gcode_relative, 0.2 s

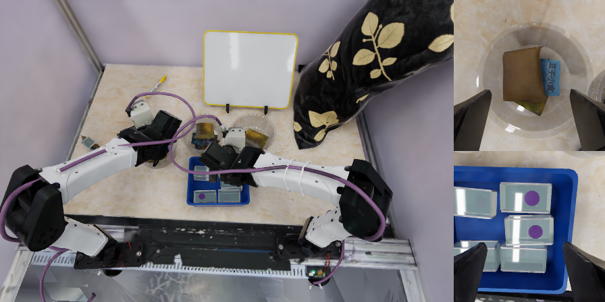R 216 -73 110, 59 2 -81, -1 -100 -4, 84. L 335 184 133, 72 38 -58, 47 -88 0, 87. Camera -123 -47 864, 49 -2 -87, -5 -100 0

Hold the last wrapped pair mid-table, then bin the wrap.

T1 G91 G1 X4.8 Y9.0 Z13.3 A4.5 B-1.0 C2.0 S84.4
T2 G91 G1 X7.5 Y27.5 Z3.2 A-2.3 B2.8 C2.9 S87.4
